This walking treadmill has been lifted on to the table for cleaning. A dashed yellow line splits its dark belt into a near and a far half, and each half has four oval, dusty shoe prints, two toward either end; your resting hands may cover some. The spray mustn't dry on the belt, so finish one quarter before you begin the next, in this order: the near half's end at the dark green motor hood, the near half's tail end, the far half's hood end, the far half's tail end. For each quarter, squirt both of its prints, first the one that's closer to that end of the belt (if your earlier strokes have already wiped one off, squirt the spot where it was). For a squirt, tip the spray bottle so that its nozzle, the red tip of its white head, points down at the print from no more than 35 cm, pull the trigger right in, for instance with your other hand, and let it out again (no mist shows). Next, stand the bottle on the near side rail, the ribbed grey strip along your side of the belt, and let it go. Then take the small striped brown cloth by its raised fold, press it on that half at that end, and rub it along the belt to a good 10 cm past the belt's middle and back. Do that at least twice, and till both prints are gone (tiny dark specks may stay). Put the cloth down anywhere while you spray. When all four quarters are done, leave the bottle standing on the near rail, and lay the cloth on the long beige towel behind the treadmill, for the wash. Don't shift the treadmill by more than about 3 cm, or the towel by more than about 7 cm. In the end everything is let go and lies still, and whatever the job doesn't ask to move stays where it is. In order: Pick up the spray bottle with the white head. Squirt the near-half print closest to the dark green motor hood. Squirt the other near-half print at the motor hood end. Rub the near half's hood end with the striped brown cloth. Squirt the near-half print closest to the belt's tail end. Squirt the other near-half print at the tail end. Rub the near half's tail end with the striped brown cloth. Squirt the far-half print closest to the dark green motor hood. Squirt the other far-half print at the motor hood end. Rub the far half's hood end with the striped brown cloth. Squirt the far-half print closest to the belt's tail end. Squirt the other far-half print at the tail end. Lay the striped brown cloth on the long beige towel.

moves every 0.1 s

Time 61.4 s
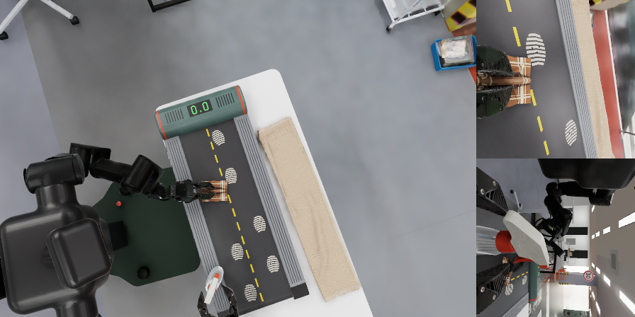C584 R475808174462505592593500538070e440754100 L479850255578562500500500400012e354815282

L512500461500507500490
L513500461499506501490
L513500463499506501490
L513500463500506500490e524503496
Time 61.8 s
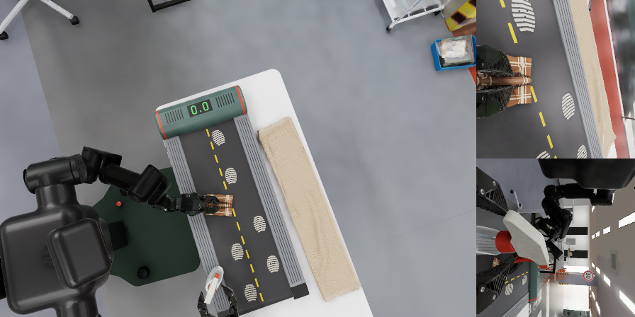C584 R475808174462505592593500538070e440754100 L484850240577563494492500400012e363817279

L512500463500506500490e524502497
L512500462500506500490
L512500462500506500490
L512500462500506500490
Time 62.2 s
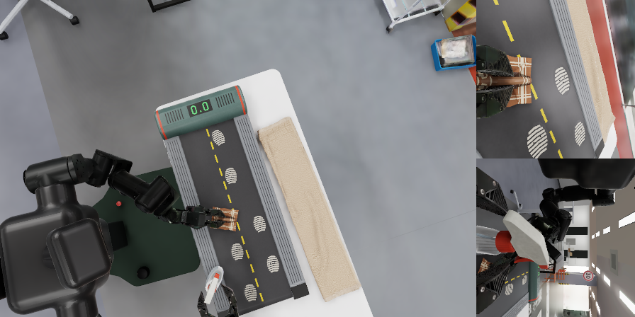C584 R475808174462505592593500538070e440754100 L488850228577563489486500401012e371818276

L512500463500506500490e526498496
L512500463500506500490e528497498
L513500464500506500490
L511500466500506500490
